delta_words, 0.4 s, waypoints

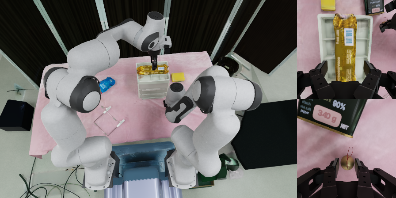R 158 1116 486, 0 100 0, 57 0 -82, 32. L 39 834 680, 0 100 0, 9 0 -100, 70. Camera 1145, 1 88 47, 100 -1 0

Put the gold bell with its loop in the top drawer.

R right 2 down 5 away 1 ccw 1 close 32 L right 0 tipaway 0 open 1
